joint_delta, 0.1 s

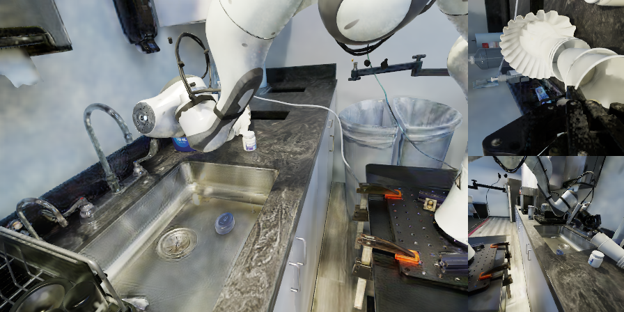R joints 37 51 -43 -93 -44 125 30, 698 -170 279, 8 -91 -40, -2 40 -92, 2. Camera 275 538 569, 39 -80 -46, -92 -37 -14

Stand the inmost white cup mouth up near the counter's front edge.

R470359527435572525385499
